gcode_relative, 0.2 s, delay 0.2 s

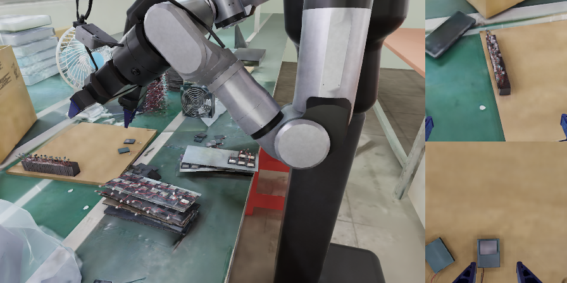R 509 -2 77, 41 5 -91, 17 -99 3, 34. L 443 227 231, 81 -11 -57, -14 -99 -1, 103. Camera 50 712 461, 23 -84 -49, -97 -26 0

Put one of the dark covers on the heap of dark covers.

T1 G91 G1 X-8.7 Y-3.9 Z-0.4 A-0.3 B0.9 C2.4 S34.5
